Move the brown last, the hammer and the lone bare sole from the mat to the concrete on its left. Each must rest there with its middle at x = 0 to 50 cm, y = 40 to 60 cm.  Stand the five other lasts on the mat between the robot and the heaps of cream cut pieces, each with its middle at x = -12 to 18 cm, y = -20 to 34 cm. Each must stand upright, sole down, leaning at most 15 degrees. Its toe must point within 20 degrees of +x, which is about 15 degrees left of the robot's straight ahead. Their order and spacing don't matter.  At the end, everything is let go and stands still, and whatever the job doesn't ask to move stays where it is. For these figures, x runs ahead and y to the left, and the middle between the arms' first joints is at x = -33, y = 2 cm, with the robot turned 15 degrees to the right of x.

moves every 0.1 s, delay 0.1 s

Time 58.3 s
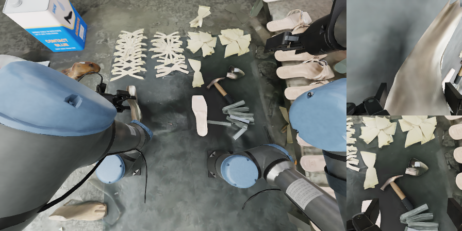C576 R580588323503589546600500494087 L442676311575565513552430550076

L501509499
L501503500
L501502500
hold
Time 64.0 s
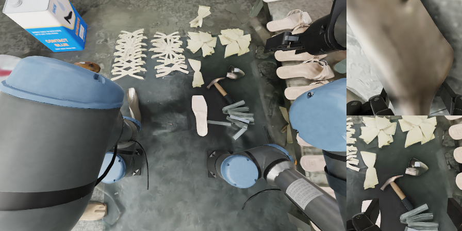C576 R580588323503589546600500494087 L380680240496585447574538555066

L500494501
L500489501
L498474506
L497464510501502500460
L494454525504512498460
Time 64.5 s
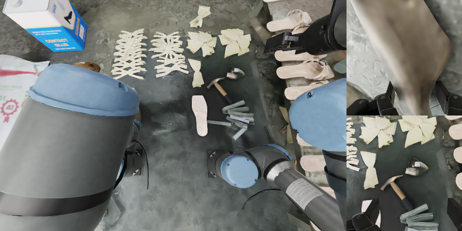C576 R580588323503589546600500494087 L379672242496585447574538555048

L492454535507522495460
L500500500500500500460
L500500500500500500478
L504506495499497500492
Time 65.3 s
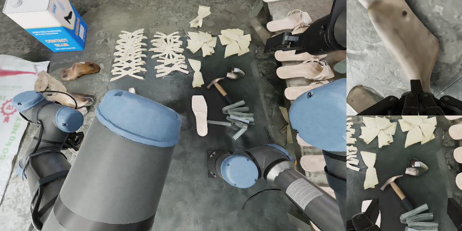C576 R580588323503589546600500494087 L378664248492587451581534547001

hold
L500500500500500500540
L500500500500500500540
L500500500500500500540
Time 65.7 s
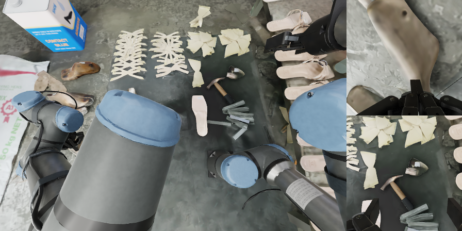C576 R580588323503589546600500494087 L378664248492587451582534547014

L500500500500500500540
L500500500500500500540
L500500500500500500540
L500500500500500500535
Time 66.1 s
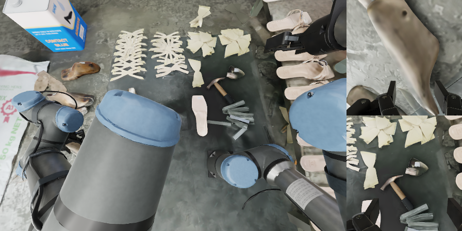C576 R580588323503589546600500494087 L378664248492587451582534547066

L500500500500500500522
L500500500500500500508
hold
hold
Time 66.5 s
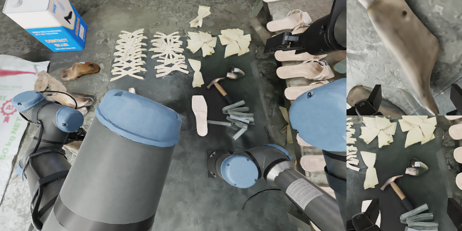C576 R580588323503589546600500494087 L378664248492587451581534547088

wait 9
L501504499500498500500
L502509498500495501500
L503521492500492501500
L504531487500490500500
L503536483500493500500
L502534483500496500500
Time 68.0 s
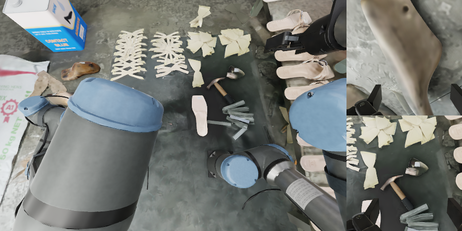C576 R580588323503589546600500494087 L379673244497587450576535556088

L501526486
L501520489
L501511494
L501507495
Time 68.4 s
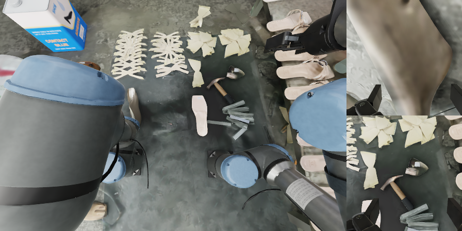C576 R580588323503589546600500494087 L379681240497587450575535556088

L500502498500500500487
L501502499500499499487
L501500500500499499460
L501500500500499500460
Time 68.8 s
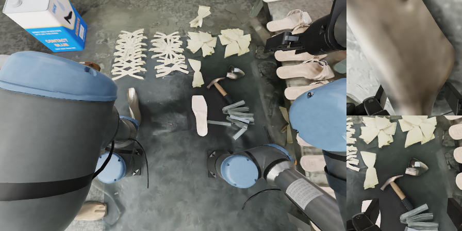C576 R580588323503589546600500494087 L379682239498587450575534556075

L500498500500500500460
L500497500500500501460
L500498500500500500460
L499499500500500500460
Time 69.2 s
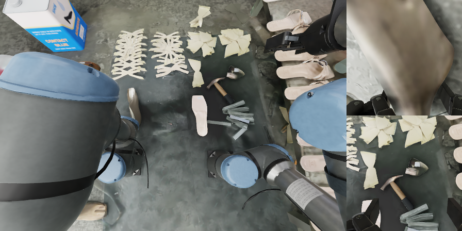C576 R580588323503589546600500494087 L379681239497587450575535556064

hold
hold
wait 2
L500498500
L500496500
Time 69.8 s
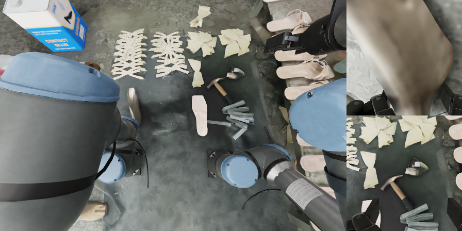C576 R580588323503589546600500494087 L379681239498587450575534556063

L500492500
L500491500
L499493500
L499497500
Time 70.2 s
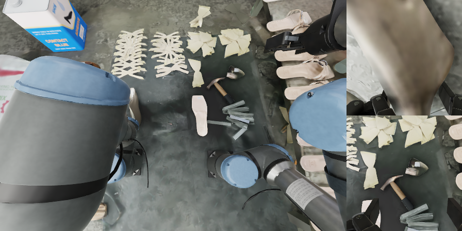C576 R580588323503589546600500494087 L379679239498587450575534556063

hold
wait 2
L500495501
L500490502
L498475507501502500490
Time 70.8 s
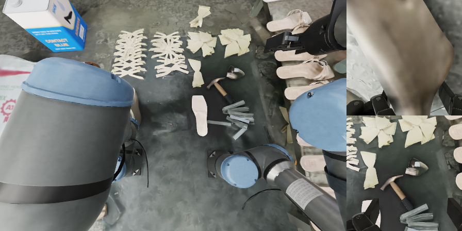C576 R580588323503589546600500494087 L379677239498587450575534556063

L497464511501503500490
L492455526505514498490
L489455538508523495490
L485462556512537490490
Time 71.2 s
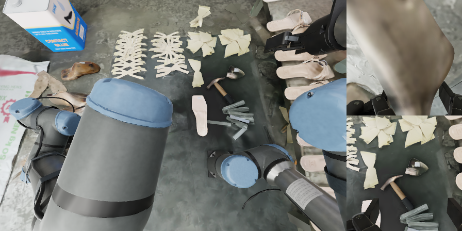C576 R580588323503589546600500494087 L377665245495588454581531550063

L483469566512544487490
L484482572512550483490
L485489572510551482490
L496497570506551479490
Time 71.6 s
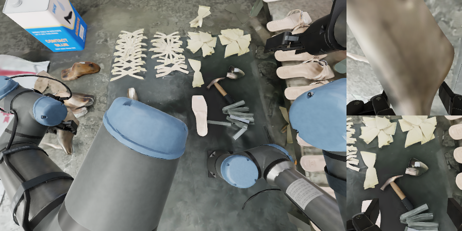C576 R580588323503589546600500494087 L371654272491596475599508493063

L504498569503551479490
L518500564499551479490
L524500561497551479490
L533501555492551480490
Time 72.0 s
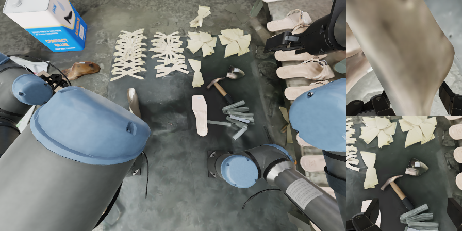C576 R580588323503589546600500494087 L374653293501598478579486440063

L536501552489551481490
L543501545486551484490
L546500542484551486490
L551500535482551490490
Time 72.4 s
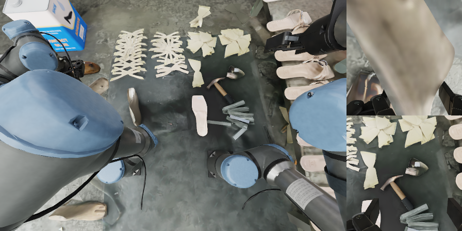C576 R580588323503589546600500494087 L390653313502591459514459410063

L553500532481551492490
L557500525479551496490
L559499521478551498490
L563499513478552503490
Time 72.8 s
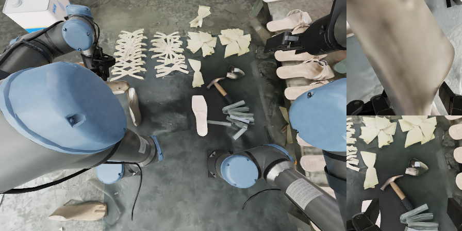C576 R580588323503589546600500494087 L410653323475579443457439434063

L565499509479551505490
L569500501481551510490
L571501495482550512490
L570506486486549514490
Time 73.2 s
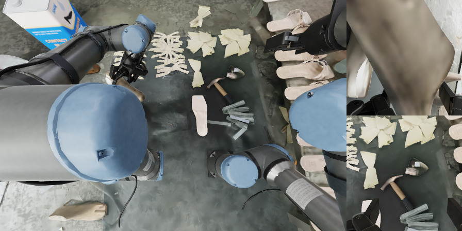C576 R580588323503589546600500494087 L435652325433560456438422488063

L568512482488547515490
L555523482492537513490
L543531485494527510490
L522529491497513505490
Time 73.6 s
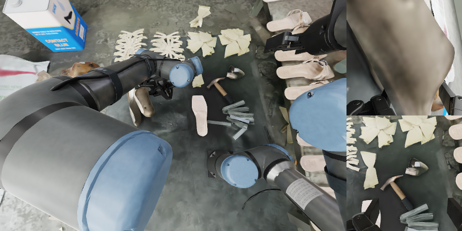C576 R580588323503589546600500494087 L455657319412545487453415523063

L512523494499507503490
L502511498
L501506498
hold
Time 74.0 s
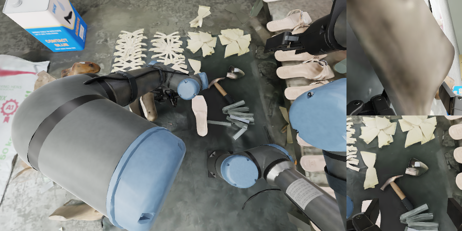C576 R580588323503589546600500494087 L459665318409542495458413528063

hold
L500506499
L500510499499500500490
L500521499
L500527499
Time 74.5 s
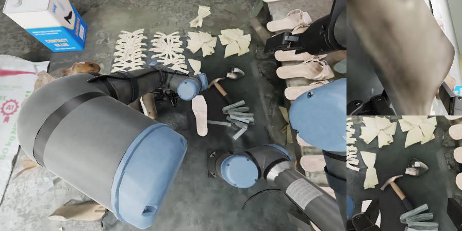C576 R580588323503589546600500494087 L459667318409542494458413528063

L499528499
L499523499
L499515499
L500510499
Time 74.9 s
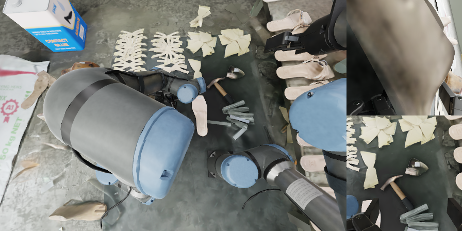C576 R580588323503589546600500494087 L459677318409542494458414528063

L500504499
L500502499
hold
hold
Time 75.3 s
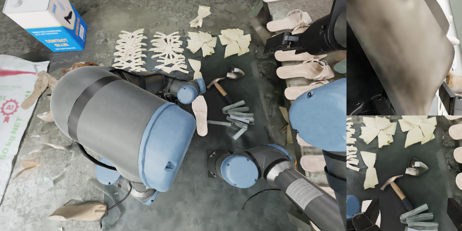C576 R580588323503589546600500494087 L459677318409542494458414528063

L501500499499500500514
L502500499
L506499500499500500507
L509498501
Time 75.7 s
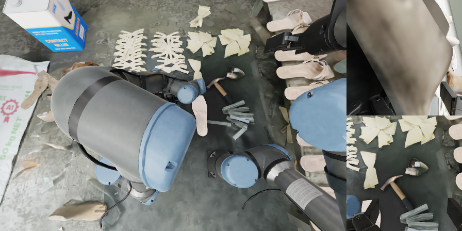C576 R580588323503589546600500494087 L460677317409542494459414529078

L514497502500500500495
L515496502
L520487502500499500507
L523479502500499499505
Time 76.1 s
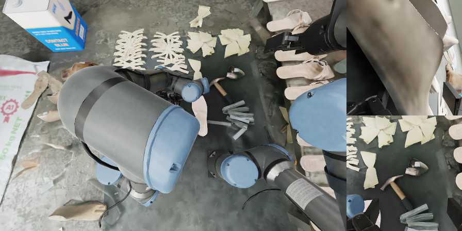C576 R580588323503589546600500494087 L464676317409541494459414529072

L509466503500494497507
L492459504500490495500
L459466504500482491500
L439478503500478489500
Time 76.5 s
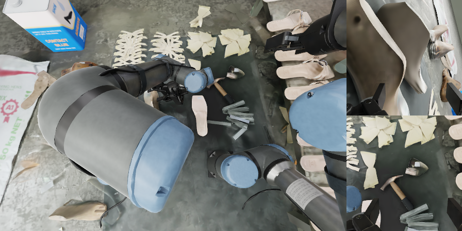C576 R580588323503589546600500494087 L465664318412545485453416526079

L422492501501472486507
L421496501502471486507
L420500501504469485508
L420500501505468485500
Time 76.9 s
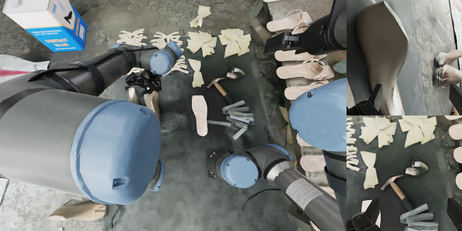C576 R580588323503589546600500494087 L438661319431559459434425505086

L421500501507466485500
L421500502508466485500
L421499503510466487500
L421500503511466488500
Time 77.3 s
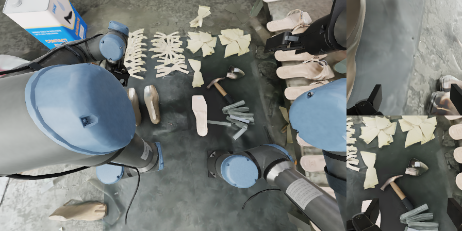C576 R580588323503589546600500494087 L406661320470575441427442464087

L420500503513465489500
L420501504514465490500
L419500504515466492500
L420501504514468494500
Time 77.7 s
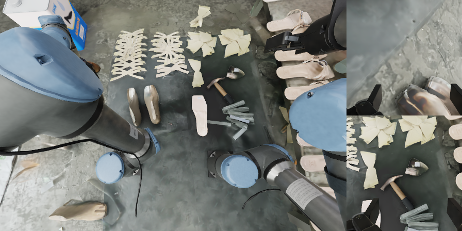C576 R580588323503589546600500494087 L380661321502585447441458431087

L419500504515469496500
L419500505514470497500
L420500505514472498500
L421501504512475499500
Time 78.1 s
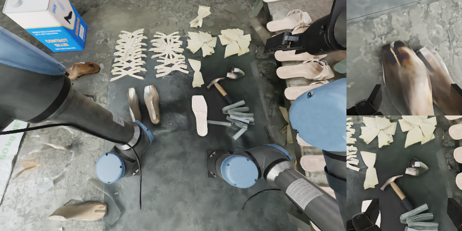C576 R580588323503589546600500494087 L347662323526592472476478405087

L440501502509482500500
L456500502506488501500
L481500501503494501500
L491500501
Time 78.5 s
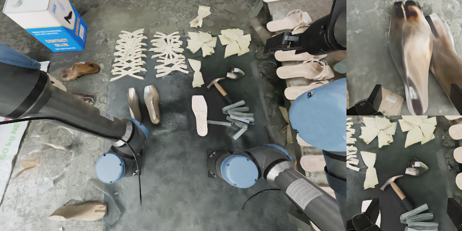C576 R580588323503589546600500494087 L330662324529595485494487401087

hold
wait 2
L502504498499499499500
L505508497
L512522494498498499500
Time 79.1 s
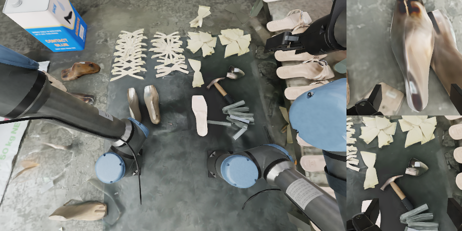C576 R580588323503589546600500494087 L331663324530594485495486401087

L516534492498497499500
L517540491498498499500
L515540493
L511531495
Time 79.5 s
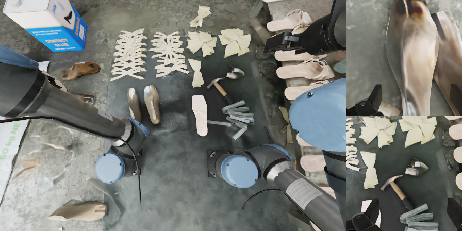C576 R580588323503589546600500494087 L335674321531594484497484401087

L508524496
L504514497
L503509498
L501504499500499500493
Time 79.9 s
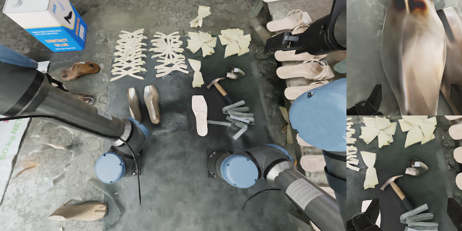C576 R580588323503589546600500494087 L338682320531594484497484401087

L501502499500499500493
L500501500500499500493
hold
L500500500500500500460
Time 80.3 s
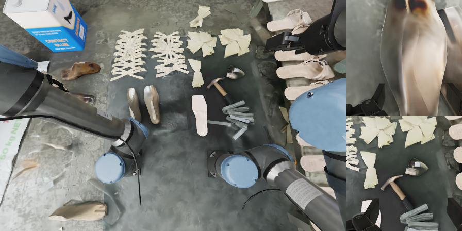C576 R580588323503589546600500494087 L338682320531594484498484401080

L500500500500501500460
L500498500500501500460
L500497500500500500460
L500497500500500500460
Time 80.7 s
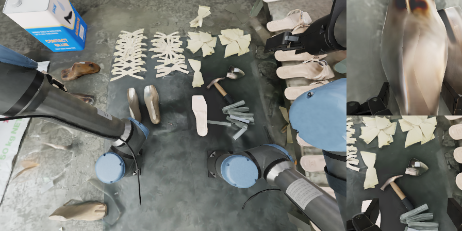C576 R580588323503589546600500494087 L338682320531594484497484401070

L499498501500500500460
L499498500
L499498500
hold
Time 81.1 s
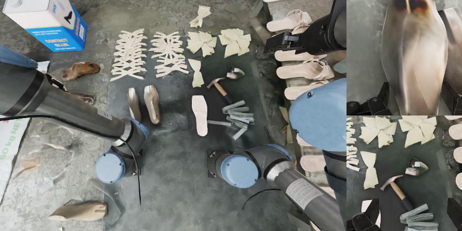C576 R580588323503589546600500494087 L338682320531594484497484401070

hold
L500496500
L500493500
L502483500
L503475501
L507468502
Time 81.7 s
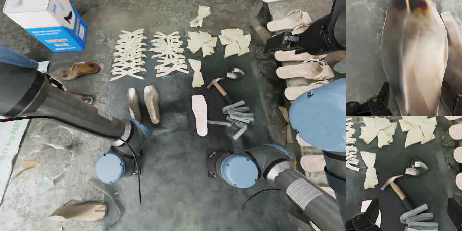C576 R580588323503589546600500494087 L339678319532594484497484401070

L509468502
L516467504501497501490
L522466506501495501490
L536466510501491500490
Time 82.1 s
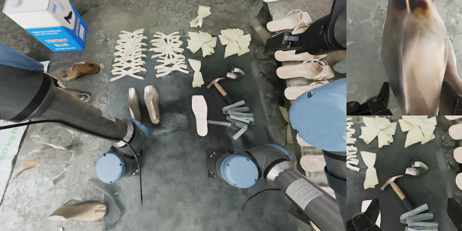C576 R580588323503589546600500494087 L344665320531594486500485401070

L545467513501489500490
L558471517501485500490
L566474519502483501490
L573482521502481500490
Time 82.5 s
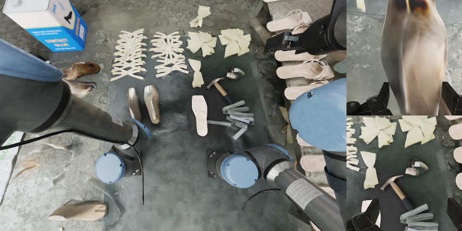C576 R580588323503589546600500494087 L363654326533594492517486403070

L574487522502480501490
L576493521501478501490
L577496519502476501490
L578499513502474501490
